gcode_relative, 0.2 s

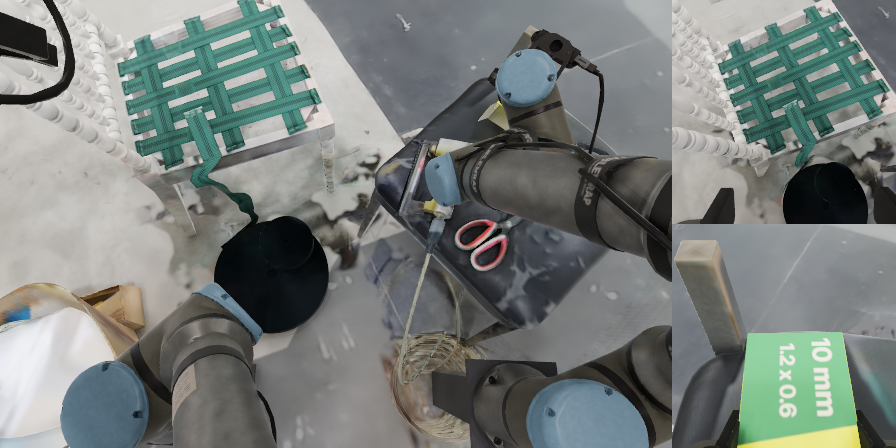R 602 -360 78, 49 -41 -77, -64 -77 0, 68. L 370 367 432, 48 1 -88, 0 -100 -1, 88. Camera 76 3 759, 33 3 -95, 4 -100 -2

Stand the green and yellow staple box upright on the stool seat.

T1 G91 G1 X-0.8 Y3.7 Z4.8 A0.0 B0.0 C0.0 S27.5
